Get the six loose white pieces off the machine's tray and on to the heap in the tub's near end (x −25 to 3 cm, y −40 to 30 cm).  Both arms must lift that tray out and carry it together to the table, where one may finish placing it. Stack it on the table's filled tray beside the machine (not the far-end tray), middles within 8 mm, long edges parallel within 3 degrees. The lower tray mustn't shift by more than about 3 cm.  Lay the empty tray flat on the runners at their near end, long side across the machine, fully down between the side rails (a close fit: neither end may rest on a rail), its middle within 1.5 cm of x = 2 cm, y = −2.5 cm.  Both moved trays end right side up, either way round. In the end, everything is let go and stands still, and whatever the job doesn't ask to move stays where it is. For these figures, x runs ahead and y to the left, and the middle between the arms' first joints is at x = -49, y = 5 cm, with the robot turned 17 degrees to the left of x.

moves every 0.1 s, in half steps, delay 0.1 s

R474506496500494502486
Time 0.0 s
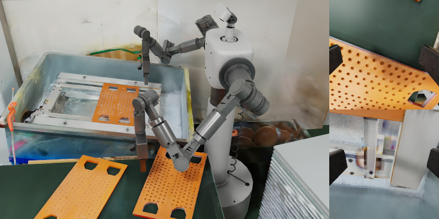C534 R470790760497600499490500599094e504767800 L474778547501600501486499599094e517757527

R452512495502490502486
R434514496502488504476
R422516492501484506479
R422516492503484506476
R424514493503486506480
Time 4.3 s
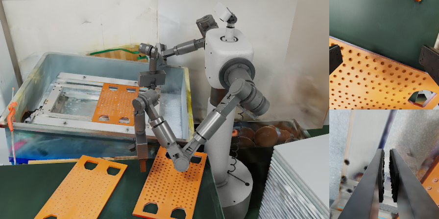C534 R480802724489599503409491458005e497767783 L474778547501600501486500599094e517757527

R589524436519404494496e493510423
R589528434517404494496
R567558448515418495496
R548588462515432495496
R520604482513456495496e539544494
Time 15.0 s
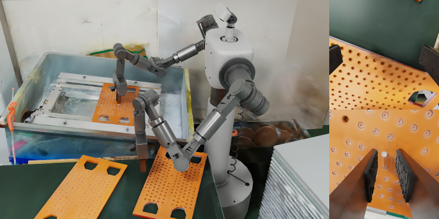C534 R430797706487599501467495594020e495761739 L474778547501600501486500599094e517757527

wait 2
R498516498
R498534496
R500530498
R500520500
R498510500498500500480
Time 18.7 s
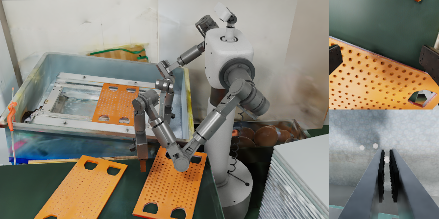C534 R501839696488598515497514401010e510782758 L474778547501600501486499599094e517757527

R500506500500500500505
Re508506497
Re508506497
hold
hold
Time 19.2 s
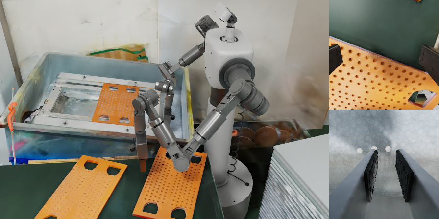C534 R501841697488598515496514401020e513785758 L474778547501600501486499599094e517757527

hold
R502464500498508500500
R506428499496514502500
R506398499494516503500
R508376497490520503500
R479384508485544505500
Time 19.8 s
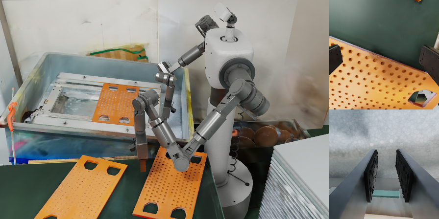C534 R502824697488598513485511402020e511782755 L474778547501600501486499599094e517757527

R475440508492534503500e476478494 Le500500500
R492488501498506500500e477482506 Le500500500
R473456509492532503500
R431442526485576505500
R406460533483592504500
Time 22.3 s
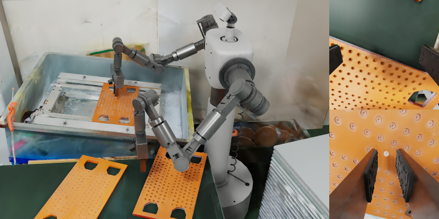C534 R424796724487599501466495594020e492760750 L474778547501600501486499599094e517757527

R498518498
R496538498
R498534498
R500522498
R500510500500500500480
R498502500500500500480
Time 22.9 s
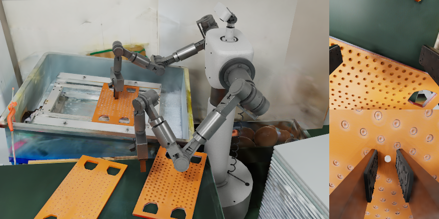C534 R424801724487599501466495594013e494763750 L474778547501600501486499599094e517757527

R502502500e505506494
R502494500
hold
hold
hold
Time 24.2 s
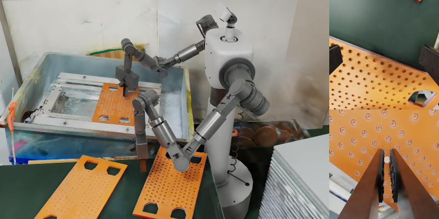C534 R442796719487599500424490564005e498769752 L474778547501600501486499599094e517757527

R605516472512404499496
R603518476514406497496
R601518476514406497496
R597518475514404497496
R595522475517404496496e496500520
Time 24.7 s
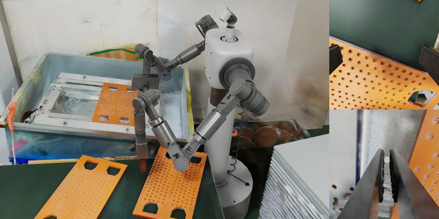C534 R471800711488599501404489475005e504776757 L474778547501600501486499599094e517757527

R593524475517406496496e490494515
R591526475517404496496
R589530476518404496496
R570560483518418496496
R550588485517432496496
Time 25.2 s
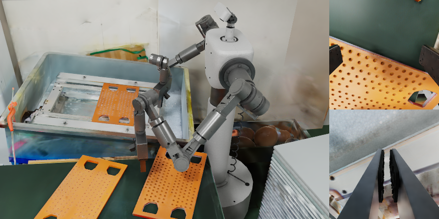C534 R495809705488599508461503408005e504777760 L474778547501600501486499599094e517757527

R521604492513456495496e511514529
R498610500508476497496e519518532
R492600503508484497496
R494588501506486497496
R498552502504492498516
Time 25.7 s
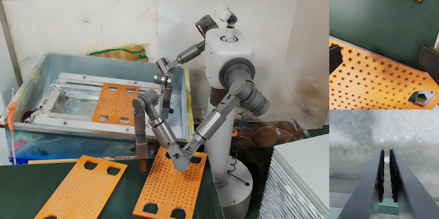C534 R499836703488598514494513401005e508781765 L474778547501600501486499599094e517757527

R500520502502500500516e535526495
R498506500500500500505e531524493
hold
hold
hold
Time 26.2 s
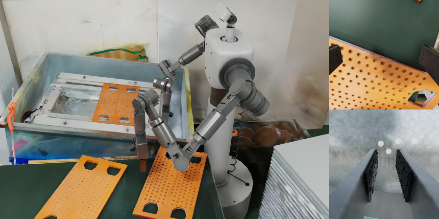C534 R498841704488598515496515401020e513785765 L474778547501600501486499599094e517757527

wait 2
R504464500498506502500
R506426501494512501500
R508396499492518503500
R508376499492520503500
R504426498494510501500e474476479 Le500500500
R475440512490534503500
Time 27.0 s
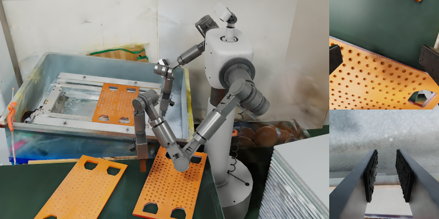C534 R500819704488599511483509402020e509781760 L474778547501600501486499599094e517757527

R475456514494532503500e478480504 Le500500500
R494488503498508500500e479482508 Le500500500
R477456514492532501500
R430442535485574505500
R403460547483592504500
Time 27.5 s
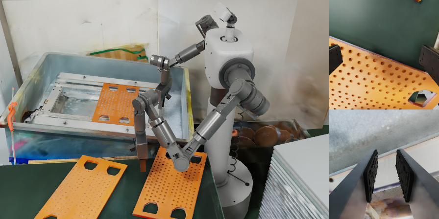C534 R493807707489599507451501413020e503776761 L474778547501600501486499599094e517757527

R400472553483596504500
R398472552483596504500
R398476552483594504500e487484529
R398478552485596505500e484482523
R396480554488596503500
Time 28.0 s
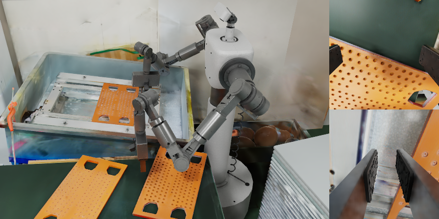C534 R466799721489599501401489487020e501773768 L474778547501600501486499599094e517757527

R395482552488594503500
R395484552488594503500
R392484554488596501500
R392486554488596501500
R392486554488594501500
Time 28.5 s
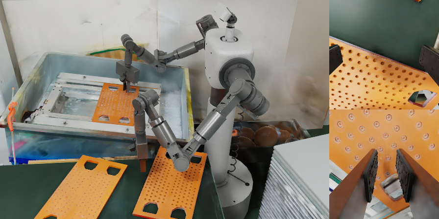C534 R437795737488599501433491573020e495766768 L474778547501600501486499599094e517757527

R410498534492560499500
R426510517496526500500
R461508504498510502500
R490500501e499500488
Re501500488
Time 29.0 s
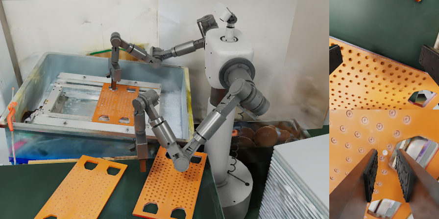C534 R418795744487599500466495594020e489758765 L474778547501600501486499599094e517757527

hold
hold
hold
R498520500
R498538498
R498534498
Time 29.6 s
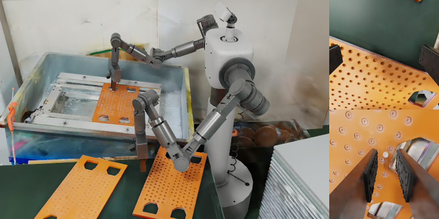C534 R418797743487599500467495594020e490759764 L474778547501600501486499599094e517757527

R498522500
R498510500500500500480
R498502500500500500480
R504508500
hold
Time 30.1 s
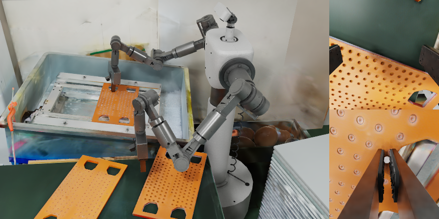C534 R417800743487599500467495594005e491761764 L474778547501600501486499599094e517757527

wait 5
R521474494502492500496
R541444490502484500496
R576468467506448499496
R606498446510414499496
R618512441512406499496
R618516441512404499496
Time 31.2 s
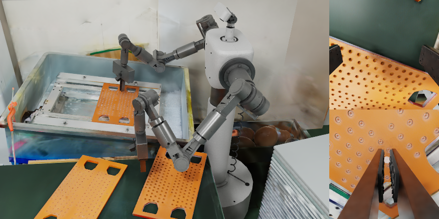C534 R436795734487599500426490567005e495766765 L474778547501600501486499599094e517757527

R616518439512404499496
R614516439512402499496
R610518440514402497496
R608522442517404496496
R604522442517404496496
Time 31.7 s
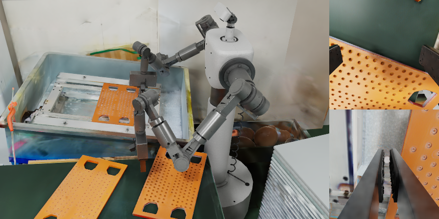C534 R467800718488599502403489478005e501774765 L474778547501600501486499599094e517757527

R602524442517402496496e494496481
R600526443517402496496e490492475
R600526443519402494496
R577558453517418494496
R556588463515430495496
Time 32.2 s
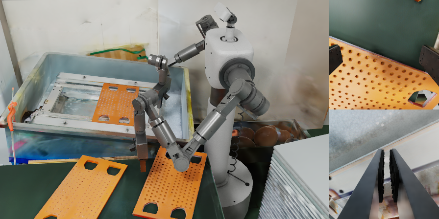C534 R494808702489599508460503408005e502775759 L474778547501600501486499599094e517757527

R524604484512454497496
R500612496510476497496
R494600499508484497496
R494588501506486499496e541536510
R496552500502492500516e544536500
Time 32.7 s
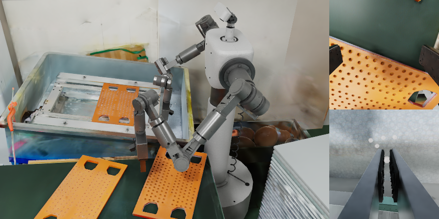C534 R498835699488598514494514401005e506779760 L474778547501600501486499599094e517757527

R500522500500498500516
R500506500500500500505
Re509506495
Re508506497
hold
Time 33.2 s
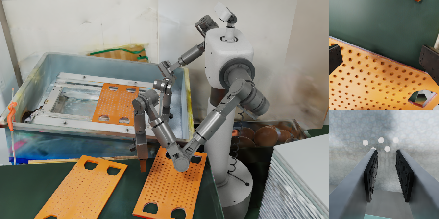C534 R498840699488598515496514401020e512784761 L474778547501600501486499599094e517757527

hold
hold
R502464498498506500500
R504426498494512501500
R506396499492518503500
R508376499492522503500
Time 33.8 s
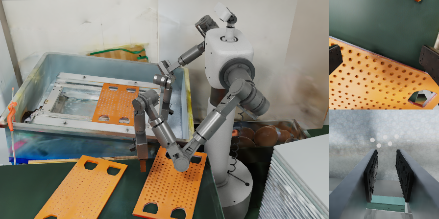C534 R499830700488598513489512401020e510782759 L474778547501600501486499599094e517757527

R474384497487544505500
R470440497490534503500e475476488 Le500500500
R462444496489538505500
R420442500485574507500
R388458499481592508500
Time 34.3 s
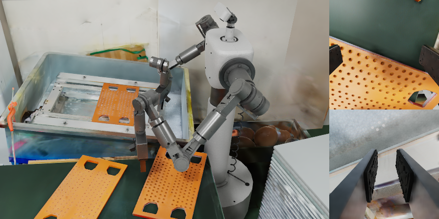C534 R491807699488599507451501413020e504776753 L474778547501600501486499599094e517757527

R383470501481596508500
R383472501481596506500
R383472501479594506500
R384472499479594508500
R379476500479594506500
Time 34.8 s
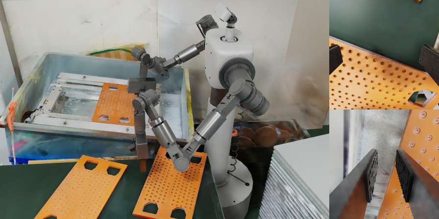C534 R459798700485599501402485489020e499770748 L474778547501600501486499599094e517757527

R377480500480592504500
R377482500480594504500
R376482498478594504500
R376480498478592504500
R377482500480592504500e472432455
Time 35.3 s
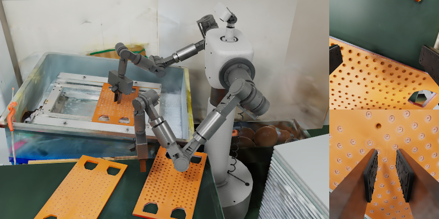C534 R425793700479598497434488574020e494759740 L474778547501600501486499599094e517757527

R402496499488558503500e475440465
R426512497494524501500
R460508498498508500500
R492500499
hold
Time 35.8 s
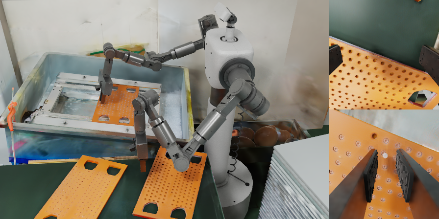C534 R405793700476597497466495594020e488747734 L474778547501600501486499599094e517757527

hold
hold
R498520500
R498536498
R500532498
R498522500
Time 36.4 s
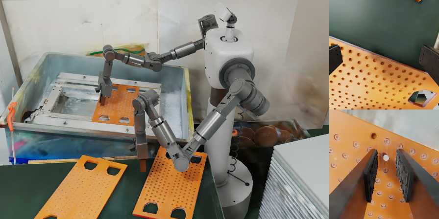C534 R405797700476597497466495594020e489748734 L474778547501600501486499599094e517757527

R498510500500500500480
R500502500500500500480
R504504498
R502498498
hold
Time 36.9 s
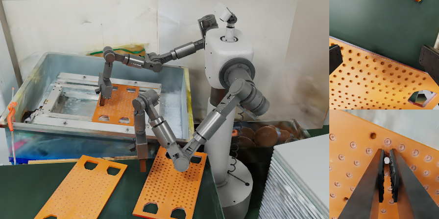C534 R405799700476597497466495594005e489749734 L474778547501600501486499599094e517757527

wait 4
R526476501502490500496
R552452503504480498496
R590474509512446497496
R621508512518414498496
R633520515520410496496
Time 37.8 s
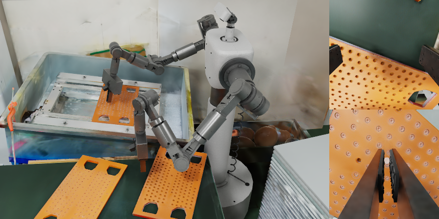C534 R420792699478597496438489577005e492756736 L474778547501600501486499599094e517757527

R635520515522408496496
R631518515522406496496
R633520517521406494496
R627520516520406496496
R625524516521406494496
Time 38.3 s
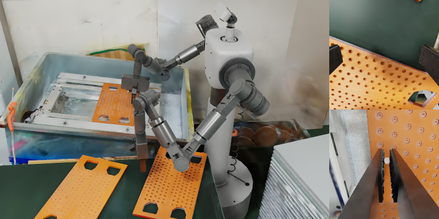C534 R456797703484599499401484495005e501771748 L474778547501600501486499599094e517757527

R621528516519406492496
R619528516519404492496
R565518510510448497496e497502532 Le500500500
R565518510510448497496e495500528
R549512509510456497496e494498520 Le500500500
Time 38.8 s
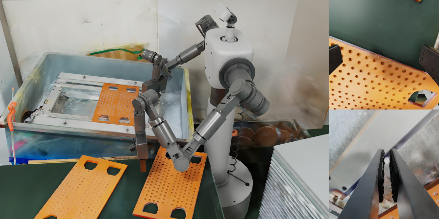C534 R484804707488599504433495426005e504777757 L474778547501600501486499599094e517757527

R514506503504490498496e487490513 Le500500500
Re485486515 Le500500500
R552514507508456497496
R575556509515428493496
R563590510517432494496
